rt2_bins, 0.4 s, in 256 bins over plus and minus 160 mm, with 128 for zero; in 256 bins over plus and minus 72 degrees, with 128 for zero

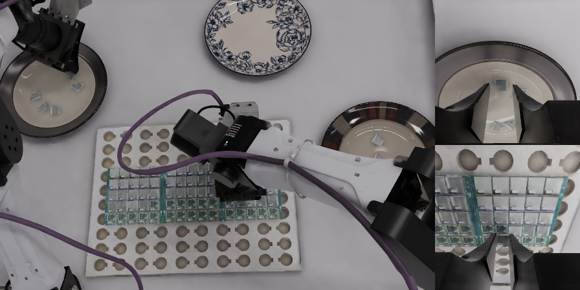R 220 35 48, 25 0 -97, 6 -100 1, 16. L 486 390 44, 34 -19 -92, -45 -89 2, 28. Camera -2 5 854, 36 9 -93, 4 -100 -8

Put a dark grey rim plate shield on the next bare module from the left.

0 128 128 124 128 128 128 222 128 127 124 128 128 128 168
